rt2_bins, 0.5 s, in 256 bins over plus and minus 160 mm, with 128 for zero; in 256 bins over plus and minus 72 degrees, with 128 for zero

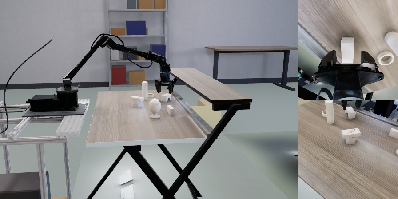R 459 121 54, 14 17 -98, -82 58 -2, 56. Camera 189 -1316 362, 13 96 -24, 99 -13 0

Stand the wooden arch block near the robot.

0 128 125 118 128 128 128 0
